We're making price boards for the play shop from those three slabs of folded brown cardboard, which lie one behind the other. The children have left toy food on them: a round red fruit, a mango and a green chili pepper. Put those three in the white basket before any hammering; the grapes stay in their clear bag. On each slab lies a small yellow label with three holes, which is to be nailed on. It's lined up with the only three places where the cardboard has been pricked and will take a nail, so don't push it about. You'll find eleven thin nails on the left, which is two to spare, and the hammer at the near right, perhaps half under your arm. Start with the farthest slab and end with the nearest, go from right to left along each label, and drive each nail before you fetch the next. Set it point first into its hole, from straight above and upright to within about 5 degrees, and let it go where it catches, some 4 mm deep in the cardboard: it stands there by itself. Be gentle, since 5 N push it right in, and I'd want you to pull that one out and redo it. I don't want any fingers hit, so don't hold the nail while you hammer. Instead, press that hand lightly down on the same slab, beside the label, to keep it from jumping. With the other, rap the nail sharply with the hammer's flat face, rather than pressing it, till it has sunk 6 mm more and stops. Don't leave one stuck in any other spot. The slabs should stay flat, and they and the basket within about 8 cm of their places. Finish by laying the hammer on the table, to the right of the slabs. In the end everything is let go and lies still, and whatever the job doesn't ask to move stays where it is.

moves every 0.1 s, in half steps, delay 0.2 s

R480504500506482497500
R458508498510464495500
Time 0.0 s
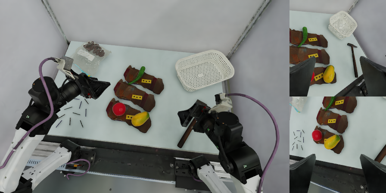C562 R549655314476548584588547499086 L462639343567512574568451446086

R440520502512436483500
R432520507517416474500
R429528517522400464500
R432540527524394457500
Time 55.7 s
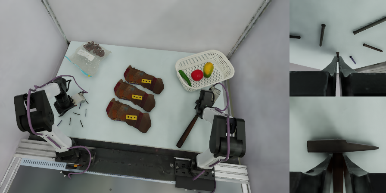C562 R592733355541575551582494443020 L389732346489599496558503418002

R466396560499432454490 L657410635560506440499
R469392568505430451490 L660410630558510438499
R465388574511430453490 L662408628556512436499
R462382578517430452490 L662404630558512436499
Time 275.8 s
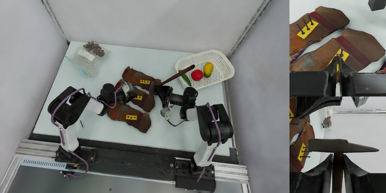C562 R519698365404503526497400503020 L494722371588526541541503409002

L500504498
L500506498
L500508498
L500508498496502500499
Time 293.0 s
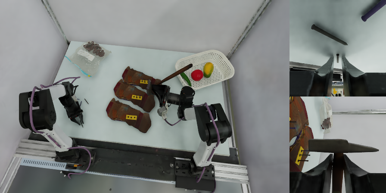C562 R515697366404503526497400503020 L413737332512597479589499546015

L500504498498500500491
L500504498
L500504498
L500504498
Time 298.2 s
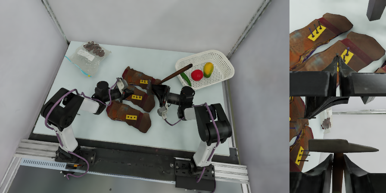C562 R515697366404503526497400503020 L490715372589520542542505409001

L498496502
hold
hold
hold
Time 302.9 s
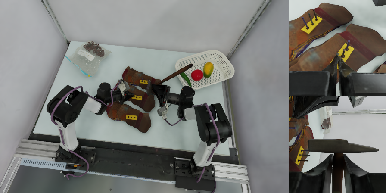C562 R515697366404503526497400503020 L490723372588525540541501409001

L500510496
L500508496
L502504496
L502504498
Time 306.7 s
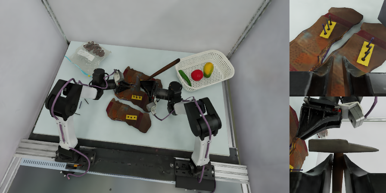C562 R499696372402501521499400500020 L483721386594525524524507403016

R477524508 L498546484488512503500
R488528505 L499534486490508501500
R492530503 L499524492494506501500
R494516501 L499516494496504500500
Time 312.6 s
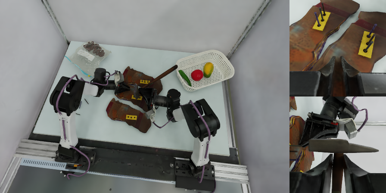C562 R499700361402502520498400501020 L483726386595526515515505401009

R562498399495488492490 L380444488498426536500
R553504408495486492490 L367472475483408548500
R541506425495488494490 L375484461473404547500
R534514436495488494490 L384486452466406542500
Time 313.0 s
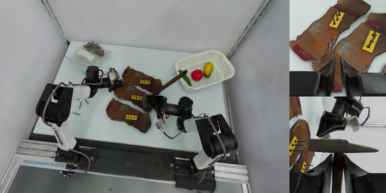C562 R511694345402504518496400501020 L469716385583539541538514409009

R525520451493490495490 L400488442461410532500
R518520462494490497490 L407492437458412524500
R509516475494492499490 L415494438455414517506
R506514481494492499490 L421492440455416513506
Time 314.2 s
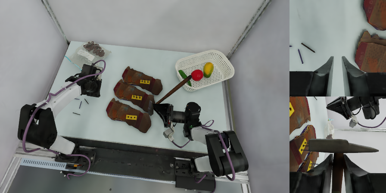C562 R516696336401506513494400502020 L436715367506592538599498489016

L457500496453424477500
L458504504457426474500
L461510508461432474500
L465512510465438475500
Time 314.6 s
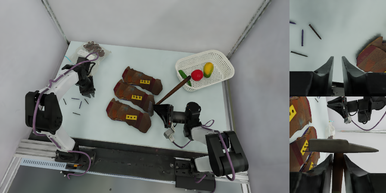C562 R516696335401507512494400503020 L427718367502599514596494527016

L469514511472450479500
L471516513478458480500
L473518511484470486500
L477520510489478489500
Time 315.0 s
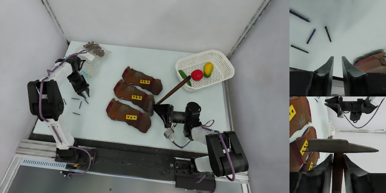C562 R516696335401507512494400503020 L419724368507600498586495550016

L486518505491484493500
L494516505493488493500
L500510504497492494500
L503504506499492494500
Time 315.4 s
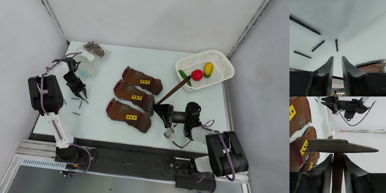C562 R516696335401507512494400503020 L414730368511599488581498559016

L503496512504492496500
L502494516506492497500
L504490516508494497500
L504486518508494499500
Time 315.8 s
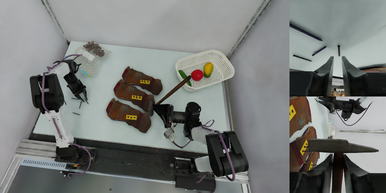C562 R516696335401507512494400503020 L414734367512598484580500559016

L504486518508494499500
L504486518508494499500
L504484518508494497500
L504486518508494497500
L503488514508496497500
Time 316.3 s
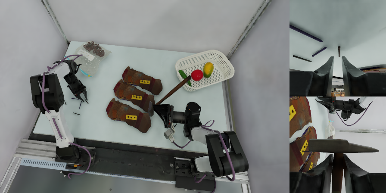C562 R516696335401507512494400503020 L414734367512598484580500560016

L503490508506496499500
L501492506
L498492504
L498492502
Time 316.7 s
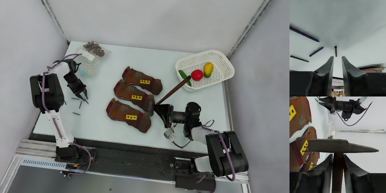C562 R516696335401507512494400503020 L415733369513598486579498561016

L498492500
L498492500
L500494498
L500500496
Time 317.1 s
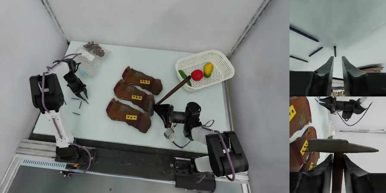C562 R516696335401507512494400503020 L414733370513598488578497562016

L499504494
L499504494
L501504494
L501504494
L499504494
L500504496
L500504498
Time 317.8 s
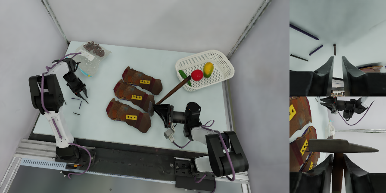C562 R516696335401507513494400503020 L414732370513598489578496562016

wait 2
L496504500
L494508501498502498500
L494510501
L496512500496502498500
L498516498494504499500
L500518498494504499500
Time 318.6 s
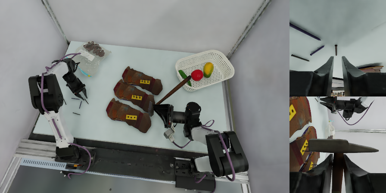C562 R516696335401507513494400503020 L414732369513598489578497562016

L502520498494504499500
L502522498492504499500
L502522496492502499500
L502524496492502499500
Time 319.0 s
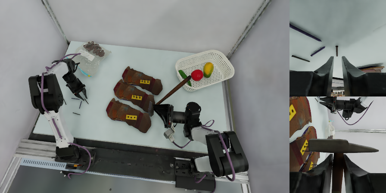C562 R516696335401507513494400503020 L414733369514598488578497562016

L502522496492502499500
L502522498492502499500
L502522496492502499500
L502522496492502499500
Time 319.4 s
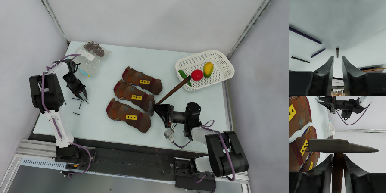C562 R516696335401507513494400503020 L414734369514598486578498562016

L502520496492502499500
L502522496492502499500
L502522496492502499500
L502522496492502499500
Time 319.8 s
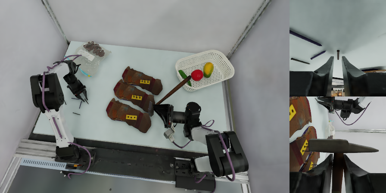C562 R516696335401507513494400503020 L414735368514598484578499562016

L502522496492502499500
L502522496492502499500
L502522496492502499500
L502522496492502499500
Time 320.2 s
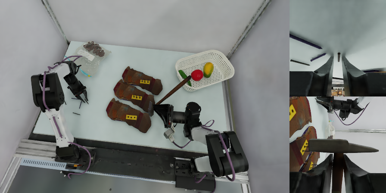C562 R516696335401507513494400503020 L414737367514597482578500562016

L502522496492502499500
L501526494492502497500
L500500500500500500500
hold
hold
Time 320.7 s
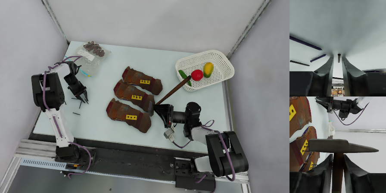C562 R516696335401507513494400503020 L414737367515597482578500562016

hold
L500502500
L500504498
L500504498498500500484
L500504498498500500484
L500504498498500500491
L500504498
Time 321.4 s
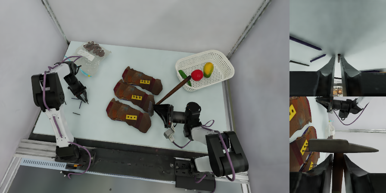C562 R516696335401507513494400503020 L414737367515597482578500562006

L500504498
L500504498
L500504498
L500504498
L500504498
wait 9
L497486512513506505499
L495468529527512511499
L506440538550526521499
L515412545572540531499
L541386550590554537499
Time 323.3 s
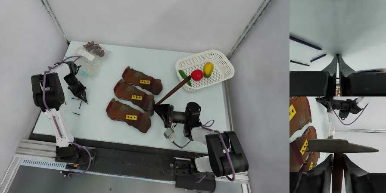C562 R516696335401507513494400503020 L414737367514598483579500562002

L558370556602562536499
L573378543602564530499
L579390526595562524499
L588400513592562519499
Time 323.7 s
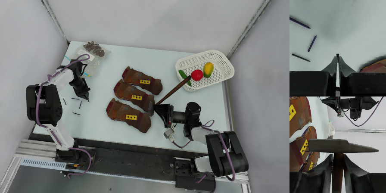C562 R516696335401507513494400503020 L421725367500599515592494538002

L595400508592562515499
L605400503593566507499
L613394502597568500499
L620394498598570492499
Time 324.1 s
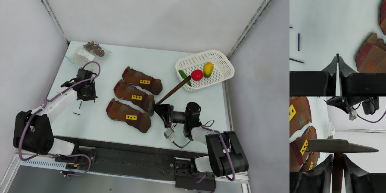C562 R516696335401507513494400503020 L435715362503587549600494504002

L628390491597574484499
L635384486598578476499
L642376477599582470499
L647364465603588461499
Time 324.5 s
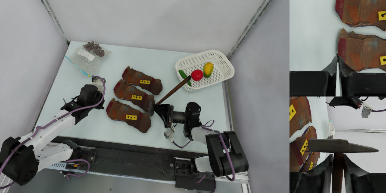C562 R516696335401507513494400503020 L451708355527565571594498466002

L650352452606592455499
L639360445599590450499
L628372439593588448499
L610404440576582454499
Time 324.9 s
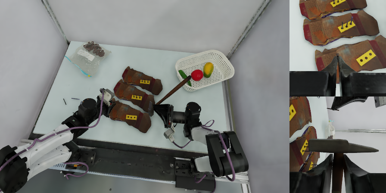C562 R516696335401507513494400503020 L469702348563534570573505432002

L597434444562576459499
L571494467532554477499
L547542491509532489499
L540538496502518496499
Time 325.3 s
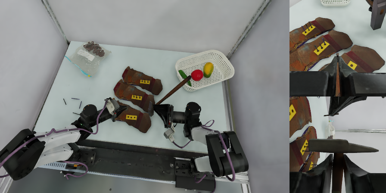C562 R516696335401507513494400503020 L484705341588514545544510411002

L544520494503514494499
L545484491509514489499
L548462495514514484499
L540454502514510484499
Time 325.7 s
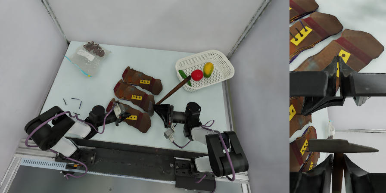C562 R516696335401507513494400503020 L486721339589526538538503408002

L535454504514508484499
L528460499511508487499
L526464497511508489499
L526466495509510489499
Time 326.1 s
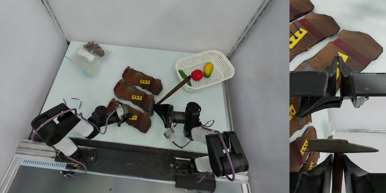C562 R516696335401507513494400503020 L489722339590526536537504407002

L524466496509510489499
L524466496509510489499
L521468494509510489499
L521468494509510489499
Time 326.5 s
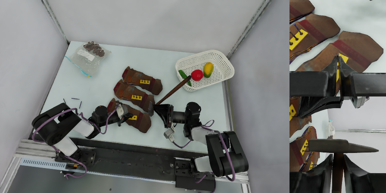C562 R516696335401507513494400503020 L489721339590525536536505407002

L521468494509508491499
L520470496507508491499
L514470501507504491499
L509472507507502491499
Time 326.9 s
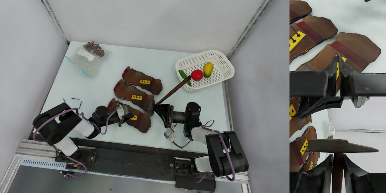C562 R516696335401507513494400503020 L491721338591524534534504406002

L503478506505500493499
L503480506505498493499
L501482508506498495499
L501486508
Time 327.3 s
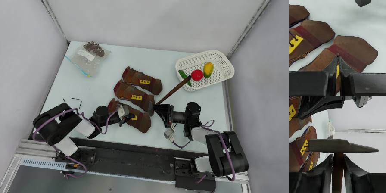C562 R516696335401507513494400503020 L492719337592522532532505405002

L499494506
L498500504
L496504502
L498504502
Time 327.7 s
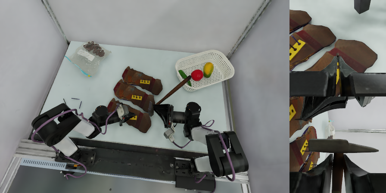C562 R516696335401507513494400503020 L493717338593519532532506405002

L498504502
L498506500
L498506500
L498504500
L498504500
L498504498
L500504498
L498504498
L497506506484500502499
L496508517470500499499
L497512512470500501499
L498514502476502500499
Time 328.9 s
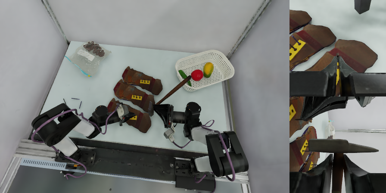C562 R516696335401507513494400503020 L492717338592520533532505406002

L500524484480506504499
L500526482484506504499
L501524486486506503499
L501526488488504505499
